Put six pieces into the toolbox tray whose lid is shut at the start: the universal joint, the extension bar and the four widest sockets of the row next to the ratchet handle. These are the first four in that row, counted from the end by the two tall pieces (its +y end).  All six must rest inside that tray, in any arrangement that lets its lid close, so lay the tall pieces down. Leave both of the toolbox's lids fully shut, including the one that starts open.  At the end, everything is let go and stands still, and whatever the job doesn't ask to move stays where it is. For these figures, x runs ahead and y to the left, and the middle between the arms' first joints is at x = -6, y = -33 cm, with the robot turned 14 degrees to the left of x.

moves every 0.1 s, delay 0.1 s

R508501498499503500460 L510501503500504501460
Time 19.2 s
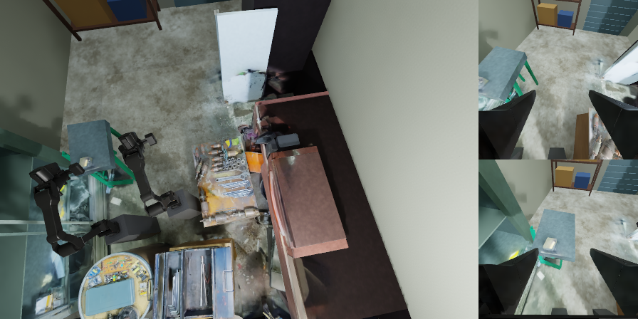C572 R263763326468564570591500542085 L353763368466563570590500544087

R515502496499505500460 L520502506499508502460
R531503493497511501460 L541505512498515503460
R543505491496516501471 L557505517498521505475
R552505488496520502492 L568507517498526505500
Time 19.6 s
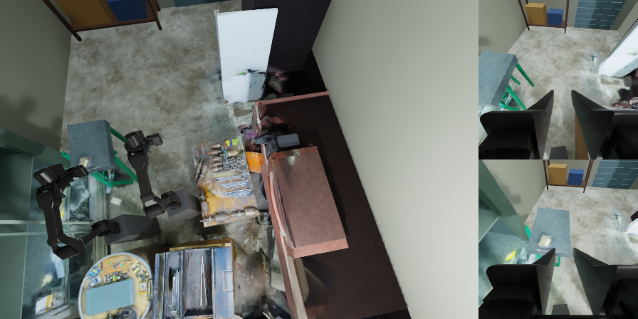C572 R275764324477567571596502529022 L368765373478564574597504525026

R554506487496521502500 L571508516499527506500
R553506484496523502500 L573509508499527506500
R551506480496523502500 L574509502499527506500
R550507475496524502500 L572509495500526506500
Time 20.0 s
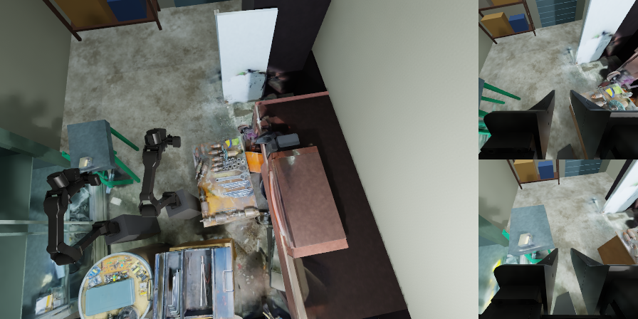C572 R296766318498570571600506497020 L397769377502564576598512487024

R549507472496524503500 L573509492500526506500
R545508469496525504500 L572509484501526506500
R545507468496527503500 L570509478501526506500
R542508464496528504500 L567510472502526506500
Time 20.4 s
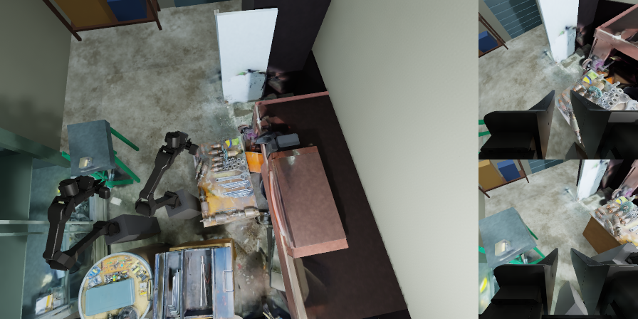C572 R315769306519575564592509462020 L427773371525565572586520453024

R541509462496529504500 L566510468502527506500
R538510460496530504500 L562510462503526506500
R537511458497532504500 L559510457503526505500
R536512457497534505500 L554511452503526505500
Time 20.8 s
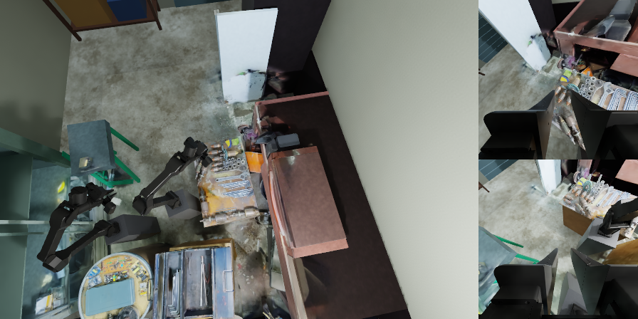C572 R332773290539580547568510427020 L452777356544565561561528426024

R535512456497535505500 L551510448504526505500
R533512456498535505500 L546512443504526505500
R532512456498536505500 L542512441504526504500
R532513455498536505500 L535513437504526504500
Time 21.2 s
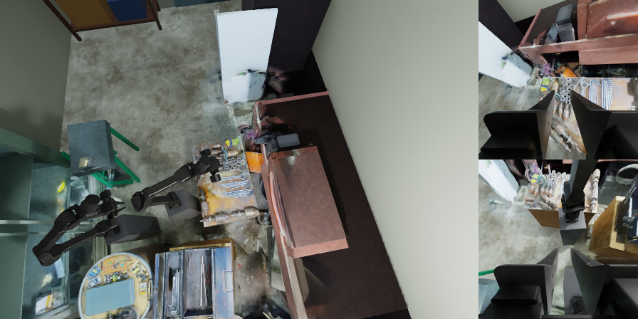C572 R346778272550584521524510403020 L472782333560566545528535411024

R531513455499536505500 L530512434505526503500
R530513454499535504500 L524512432506526503500
R528513453499534504500 L521512430506527502500
R526512452499532504500 L514513429505527502500
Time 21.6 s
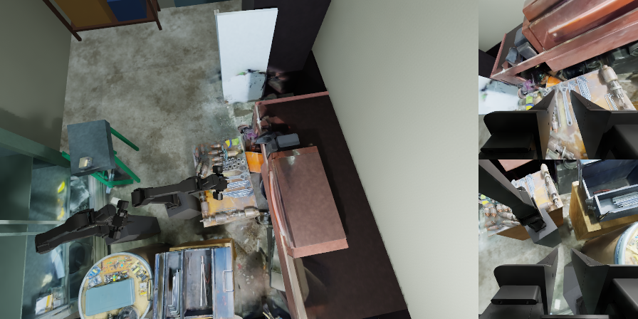C572 R356783256549587497480508402020 L481786309569567528497541409024

R525512452500531503500 L507513428505526502500
R521511450500530502500 L500514428506526501500
R518510448500529502500 L497514427506526501500
R515510447500528503500 L490515429506526501500
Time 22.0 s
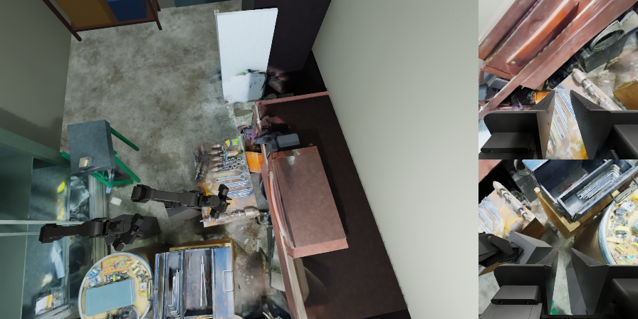C572 R366789233537590475436505423020 L483793276574567503459548422024

R514509448500527503500 L484514430506526500500
R511509449500525502500 L477516431506527499500
R507509450500523502500 L474515433506527499500
R502508453500521502500 L469515439506525499500
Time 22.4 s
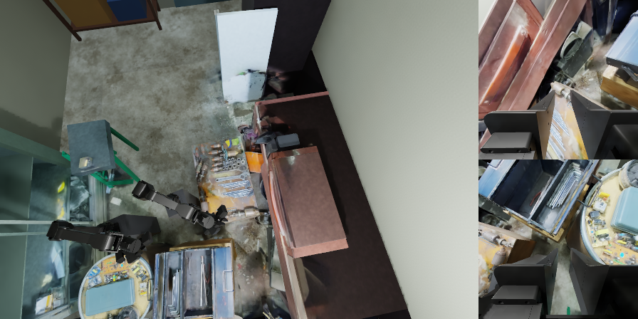C572 R371793212522591465413502450020 L475799248571568480434554447024

R498507455500520502500 L467514444505524498500
R497506456500518501500 L464515451505523498500
R496506456500518501500 L462513455504522498500
R496505458500517501500 L461513459504521498500
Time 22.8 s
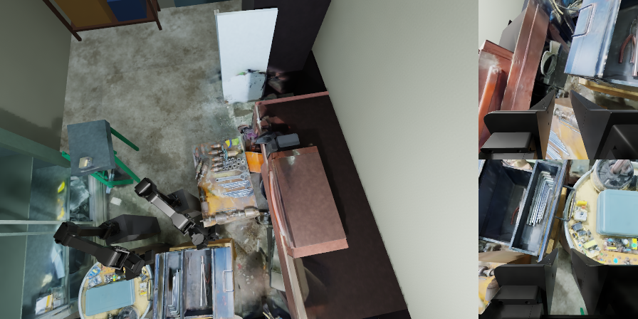C572 R370796196511591461404500472020 L462804229564568465424558471024

R496506460500516502500 L463512460504520497500
R498504471500511501500 L473509471503514498500
R498503480500507500500 L482506481502509499500
R499501491 L493502492501504499500
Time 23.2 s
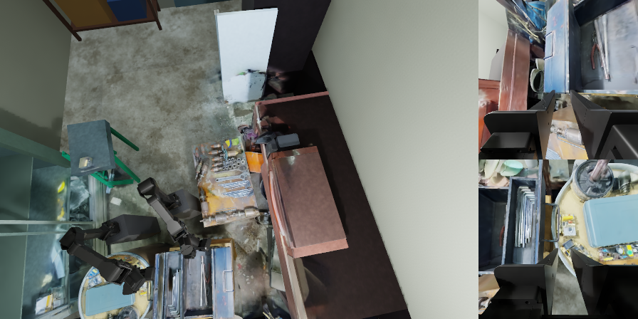C572 R368799182501592460400498492020 L449808215556568453421561494024

R501500497 L498500497
hold
hold
hold
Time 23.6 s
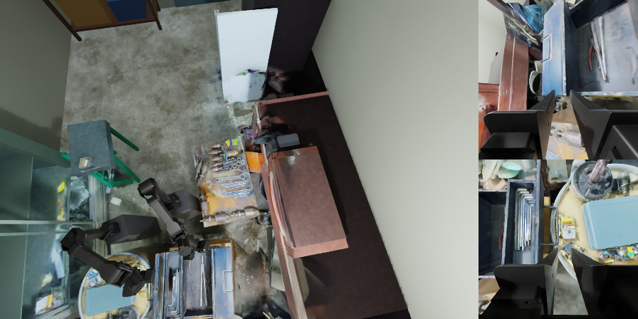C572 R368799181501592460400498493020 L448809215556568453421561495024

hold
R501504496 L504506497
R502508491 L507513493
R505518483 L512522489
R507525476500499501500 L515527486
R507529475 L516526486
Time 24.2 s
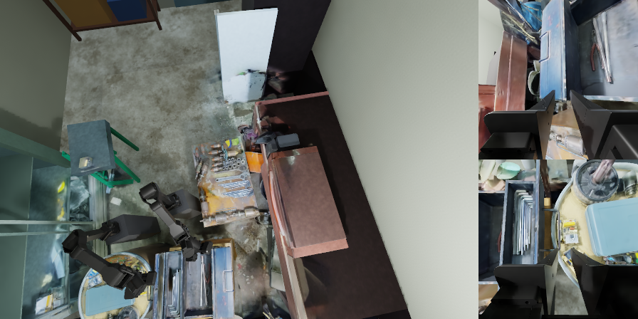C572 R370805175501592460400498493020 L453816211556568453421561495024

R506528476500498500500 L515521487
R504527485 L511514490
R504524493 L508509493
R508514499 L505502496
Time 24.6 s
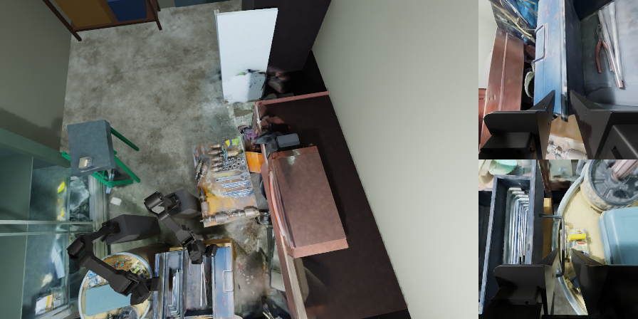C572 R372816168502592460400498491020 L457823207556568453421561495024

R512504500 L503497499
R521491502 L504489500
R528483503 L507483501
R536481504 L512475501499501500500
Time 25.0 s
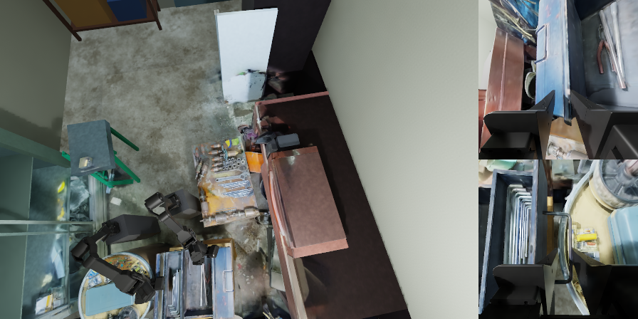C572 R378814168500591459400496492022 L459820207555569453420560496024

R541486505 L516470501
R539494504 L525465501499500503500
R537498503 L531466502500499507500
R533504503 L537472503499499512500
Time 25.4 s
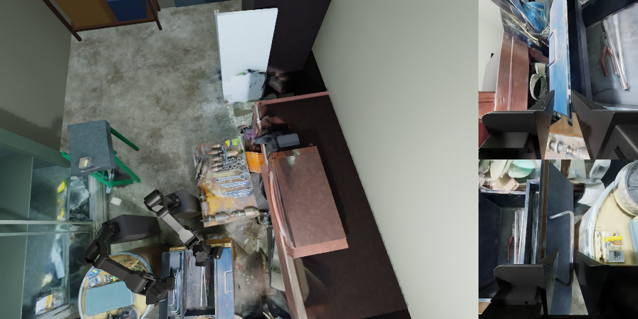C572 R395811170502592460400498491020 L467807207551571451417556495026

R529509503 L539478503499499515500
R522510503 L541487503499500518500
R517510502 L542493503499500519500
R511507501 L539499505499500517500
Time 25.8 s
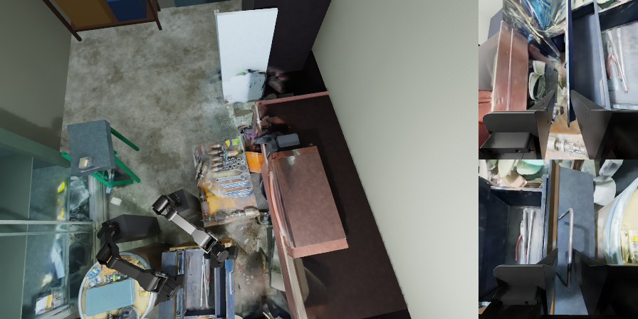C572 R404815171501592460400497491020 L484800208534580450407536493025

R507504500 L533503505500500516500
R503497500 L520498509500500512500
R501491500 L510491512499500509500
R499482501 L502489511499500504500
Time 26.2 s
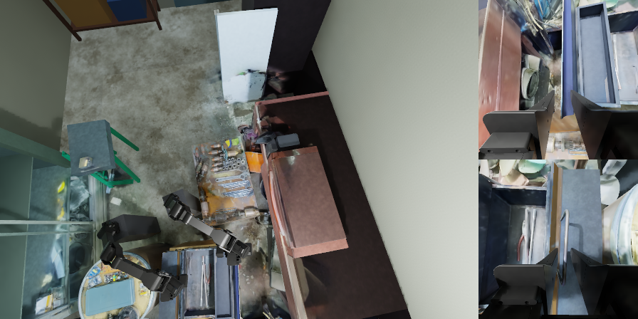C572 R406815171501592460400497491020 L494800212520584450402518492025

R498476502 L499488507
R490473509 L498494503
R483471514 L500497501
R477474520
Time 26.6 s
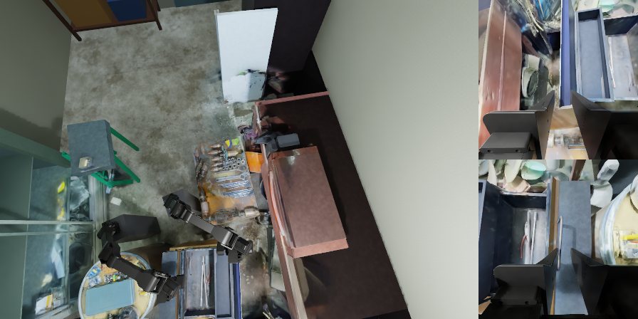C572 R403806173501592460400497491020 L494797213519584450402517492025

R473477523
R479483519
R486489513
R493495506
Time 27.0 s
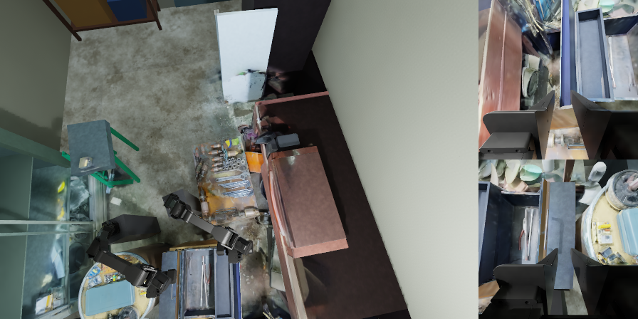C572 R395797181501592460400497491020 L494797213519584450402517492025

R497498501
hold
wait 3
L500500509500498500511
L501500518500495501511
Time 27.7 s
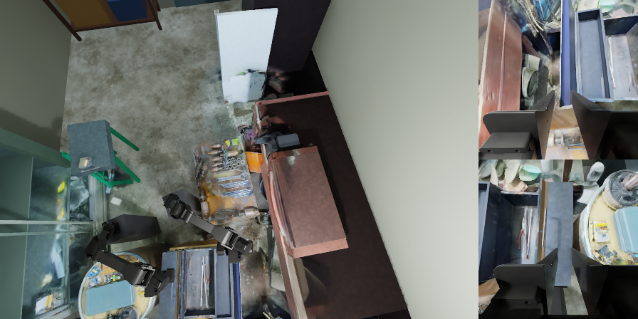C572 R394796182501592460400497491020 L494797214519584450402517492030

L503501538500489501506
L503501552500484501500
L504507563500477501500
L503511567500474502500
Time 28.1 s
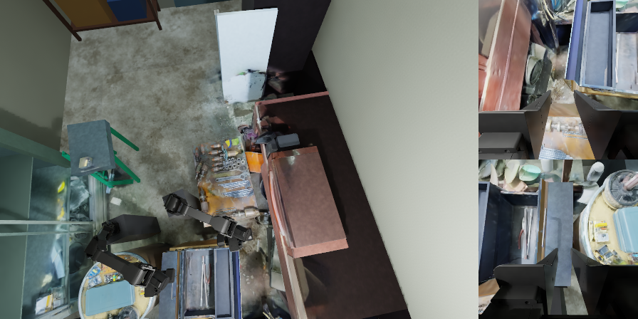C572 R394796181501592460400497491020 L495798233528585455406516471036

L503517570499471502500
L503518571499470501500
L503520571498468501500
L502519571498468501500
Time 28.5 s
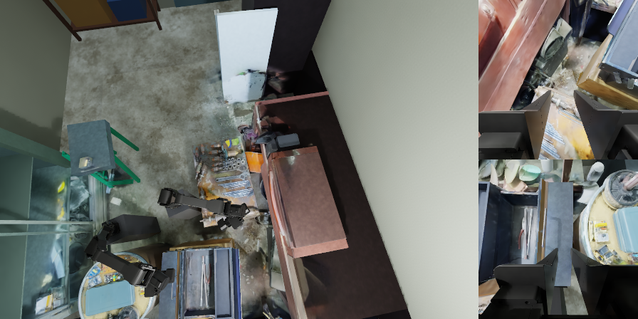C572 R394796181501592460400497491020 L496805262543585469425514435036

L502519571497467501500
L502519571497468501500
L502519571497468500500
L502519571498468499500
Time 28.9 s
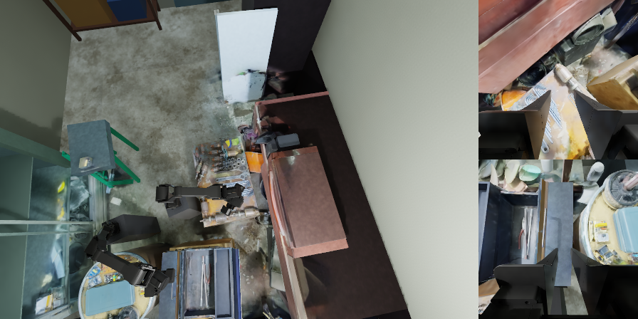C572 R394796181501592460400497491020 L496812290552584488461511409036

L502520572498468499500
L502520572497469499500
L501519571497470498500
L501519571497470497500
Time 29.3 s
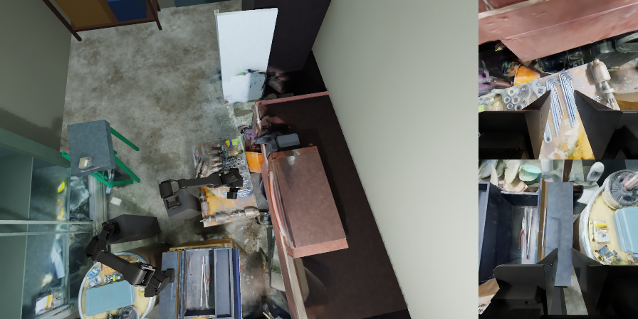C572 R394796181501592460400497491020 L497819316554584506498509400036

L502519571497471496500
L502519572497471496500
L501520568497474497500
L501520564498476497500
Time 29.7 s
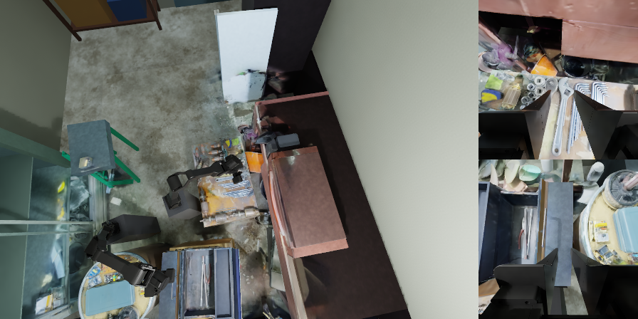C572 R394796181501592460400497491020 L497829348551582527543504410036

L502520553499482497500
L502520544499486497500
L501516529499491498500
L500511519499494499500
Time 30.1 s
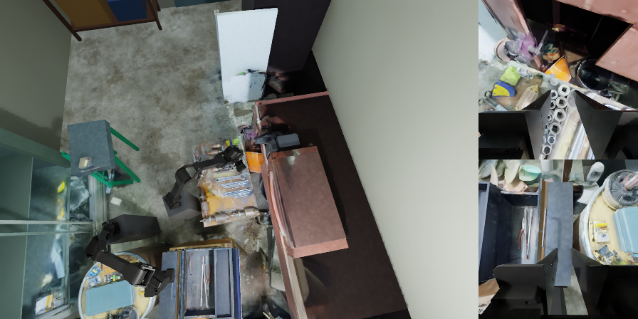C572 R394796181501592460400497491020 L497837365546581536560501420036

L501505509
L501501503
hold
hold
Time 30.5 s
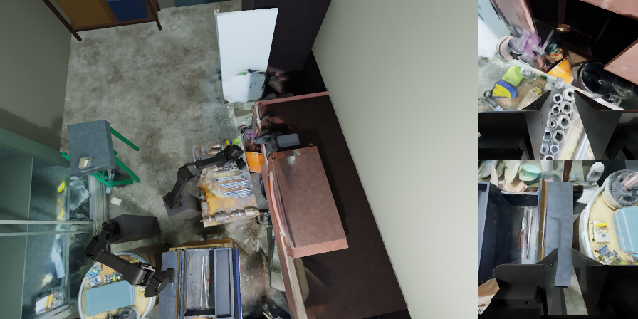C572 R394796181501592460400497491020 L497838368546581537562500422036

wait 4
L502503503
L504508505
L508514508
L510517511500501500500
L509519511
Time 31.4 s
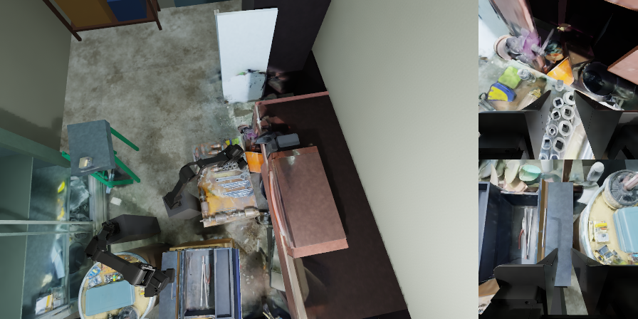C572 R394796181501592460400497491020 L499842370546581537562501422036

L509519508
L509519506
L509518506
L506513505
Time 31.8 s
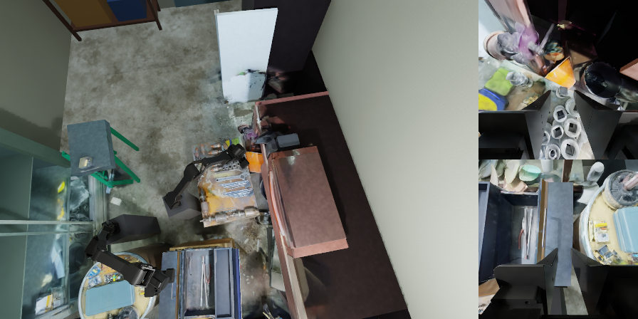C572 R394796181501592460400497491020 L503850373546581537562500421036

L504509504
L502504502
hold
hold
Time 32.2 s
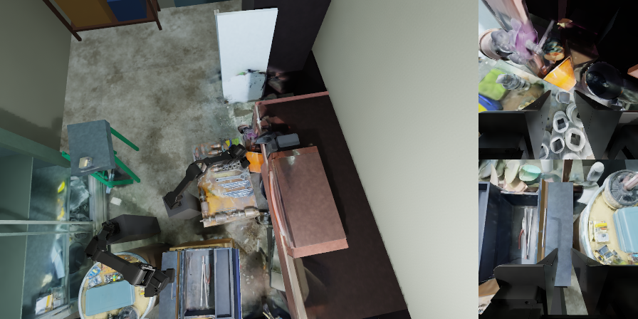C572 R394796181501592460400497491020 L504853374546581537562500421036

hold
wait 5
L499500500500500500464
L500500499500500500464
L499501500500500500479
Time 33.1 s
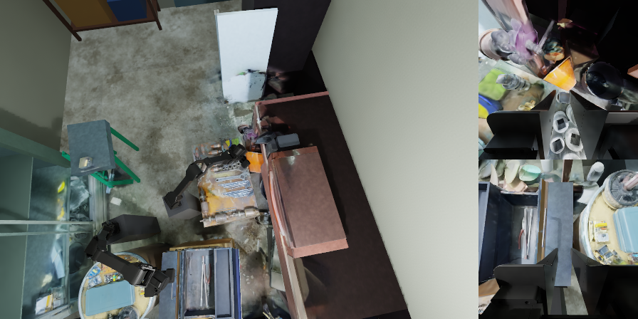C572 R394796181501592460400497491020 L504853374546581537562501421015

L500500500501500500486
L500500500500500500486
L499501500500500501486
hold
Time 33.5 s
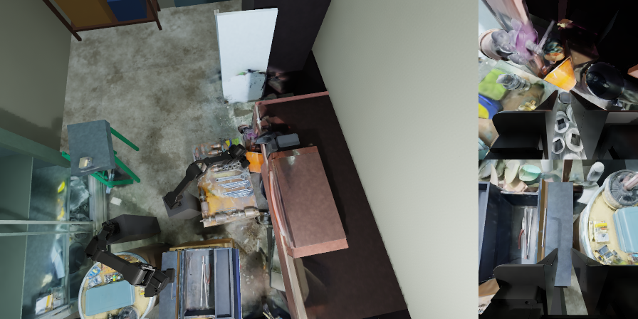C572 R394796181501592460400497491020 L504853374546581537562501421015

hold
L501494500
L500489500
L500476498
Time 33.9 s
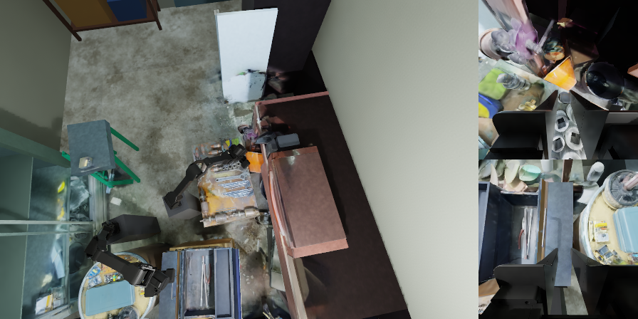C572 R394796181501592460400497491020 L504852374545582536562501421015

L501465499501501499490
L497464483504509502490
L494468468507516504490
L489477448510526507490
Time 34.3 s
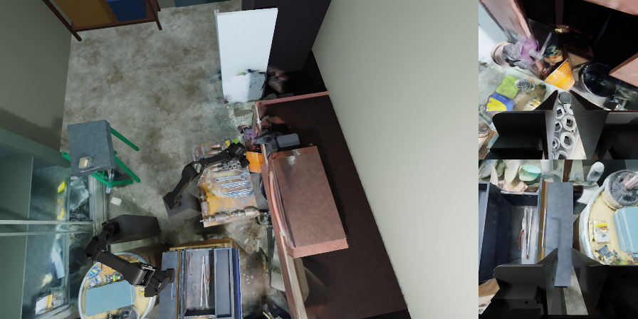C572 R394796181501592460400497491020 L503840370547581536556505417015

L487482436512533509490
L485485429514537509490
L484484429515538508490
L484484430516539506490
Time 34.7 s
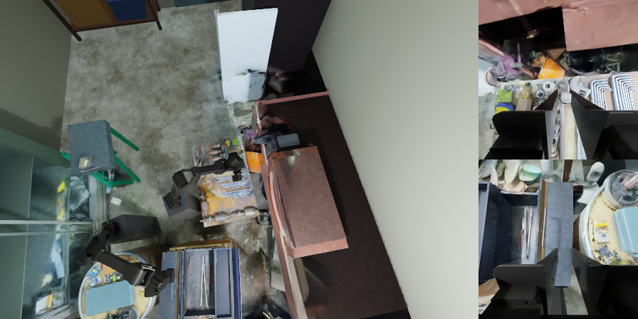C572 R394796181501592460400497491020 L498832344552582526511523403015

L484484430516540506490
L484485429516541505490
L485484429516542504490
L484484429516543502490
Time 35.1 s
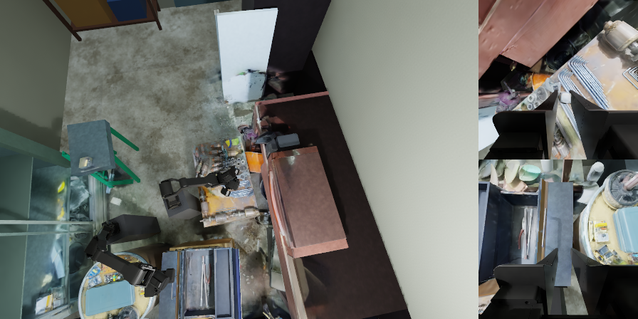C572 R394796181501592460400497491020 L491825312557582509450543425015

L484484429517544501490
L484485429517545499490
L484484429516546499490
L483484430516547497490
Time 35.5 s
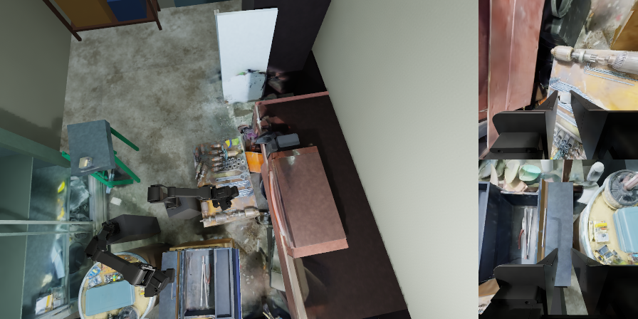C572 R394796181501592460400497491020 L484819283556582490418554479015

L484484430516548495490
L484485429515548494490
L483484429514548493490
L483484429513548491490
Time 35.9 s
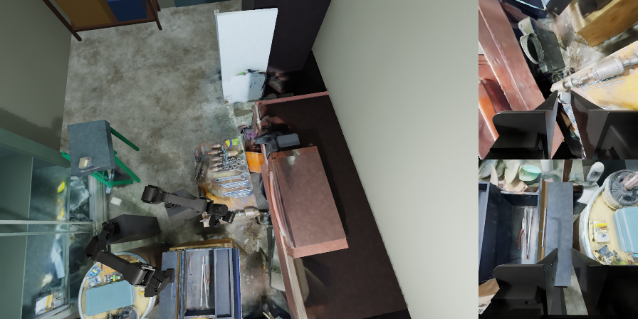C572 R394796181501592460400497491020 L477813255548582470431557545015

L483484429513548490490
L485486430511545490490
L486487431510542490490
L491493434507534492490
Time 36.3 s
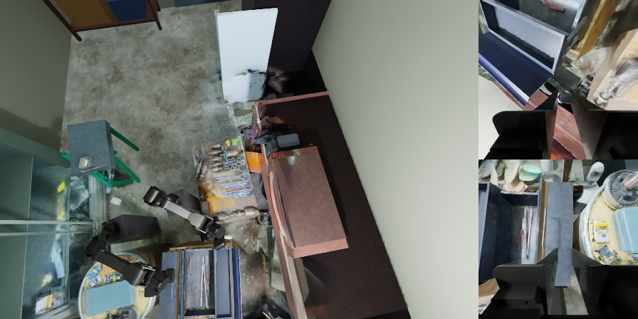C572 R394796181501592460400497491020 L471808227535583456481552583015

L494497437504527494490
L498503440502520496490
L499504440501517497490
L500505441501516497490
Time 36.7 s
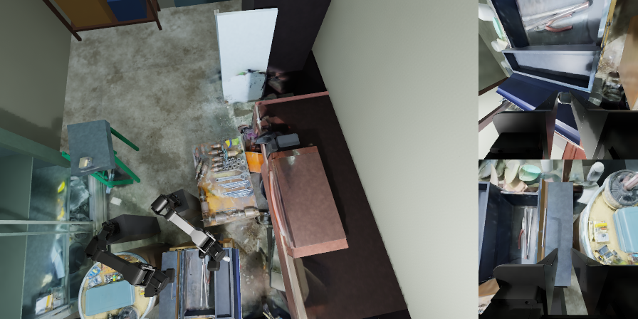C572 R394796181501592460400497491020 L470809206525583450509549587015

L501504442501515497490
L500505441501514497490
L500505441501513497490
L500507445501512497490
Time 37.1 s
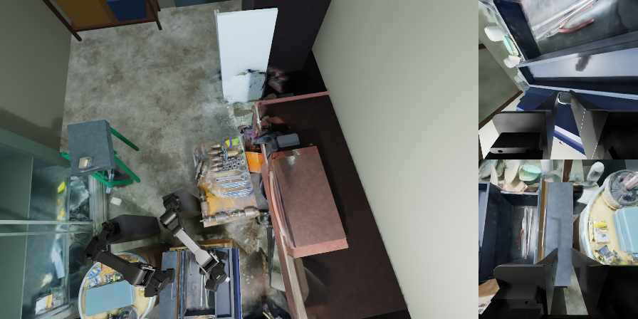C572 R394796181501592460400497491020 L470813179517583447530547583015

L500508449501511497490
L501516462500507498490
L501523473500504499490
L501528484
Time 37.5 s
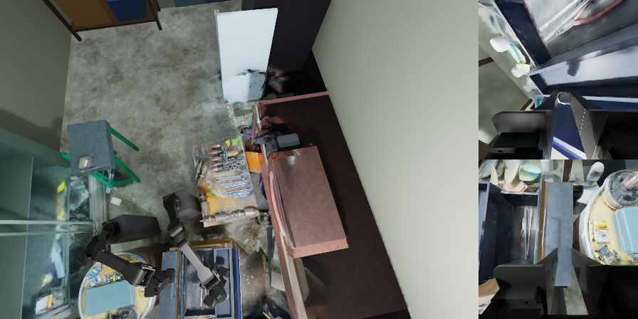C572 R394796181501592460400497491020 L470820163512583446541545579015

L501527489
L501523494
L500519496
L501512499
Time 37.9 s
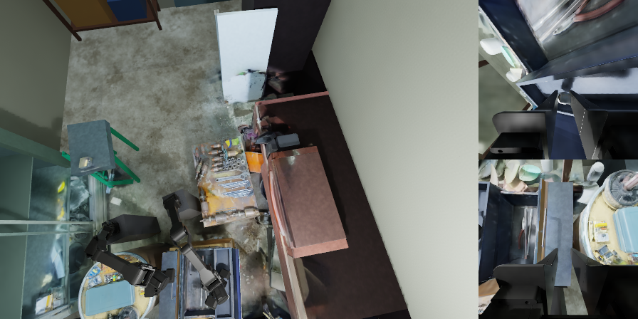C572 R394796181501592460400497491020 L470830161512584446541545579015

L500506499
L500502500
hold
hold
